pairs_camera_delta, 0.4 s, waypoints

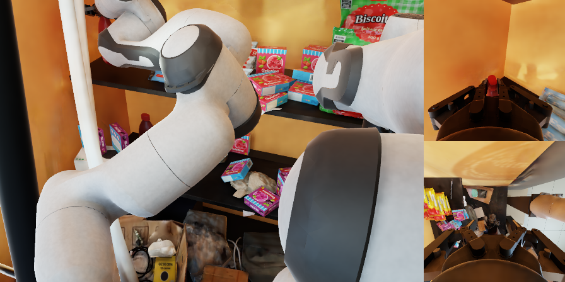R 308 88 763, 0 84 54, -35 51 -78, 85. L -318 -381 1147, -39 -13 91, 91 -22 36, 21. Camera 1264, 0 -84 -55

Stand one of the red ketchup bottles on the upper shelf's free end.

L: position x=-12 y=-11 z=+33 rotation rx=+0.3 ry=-2.0 rz=-1.0 grip=-11
